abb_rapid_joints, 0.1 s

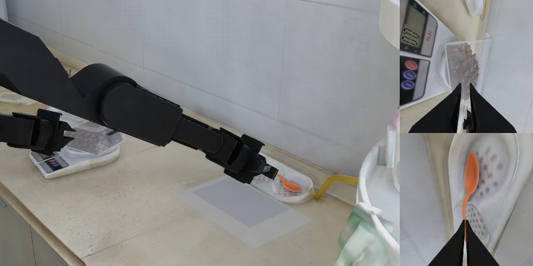R joints -58 1 -3 0 -87 -3 0, 714 -211 30, 82 -1 -58, -58 0 -82, 2. L joints -7 -1 -23 106 106 25 49, 385 138 91, 85 35 -39, 36 16 92, 16. Camera -137 -1043 621, 57 72 -39, 79 -62 0
T_ROB_R: MoveAbsJ [-57.8,1.1,-3.4,-0.1,-87.1,-3.4,0.3], vmax, fine, tool0;
T_ROB_R: g_MoveTo 2.0;
T_ROB_L: MoveAbsJ [-7.3,-0.5,-22.6,105.9,105.6,24.6,49.3], vmax, fine, tool0;
T_ROB_L: g_MoveTo 15.8;

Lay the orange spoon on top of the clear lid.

T_ROB_R: g_MoveTo 0.0;
T_ROB_L: MoveAbsJ [-7.5,-0.8,-22.8,106.3,105.3,24.9,49.4], vmax, fine, tool0;
T_ROB_L: g_MoveTo 15.7;
